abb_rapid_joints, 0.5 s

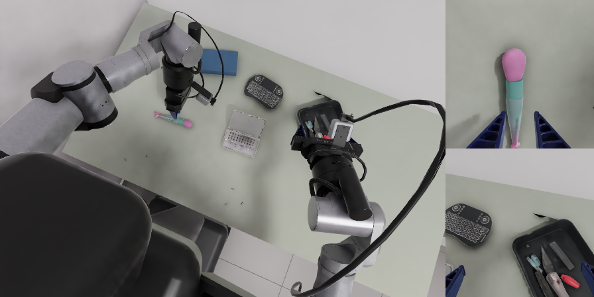R joints 1 -48 -13 -127 -50 61 -86, 440 -321 223, 79 20 -58, 27 -96 2, 103. L joints -73 17 -54 -31 76 97 147, 358 108 51, -43 -6 -90, -89 -10 44, 28. Camera 185 -142 885, 15 7 -99, 39 -92 0
T_ROB_R: MoveAbsJ [0.8,-47.9,-13.2,-127.2,-50.2,61.3,-85.8], vmax, fine, tool0;
T_ROB_R: g_MoveTo 103.4;
T_ROB_L: MoveAbsJ [-73.4,17.2,-54.5,-31.1,76.3,96.7,147.1], vmax, fine, tool0;
T_ROB_L: g_MoveTo 28.5;

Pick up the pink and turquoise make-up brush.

T_ROB_L: MoveAbsJ [-73.2,19.4,-61.4,-33.0,82.8,93.2,146.7], vmax, fine, tool0;
T_ROB_L: g_MoveTo 28.1;
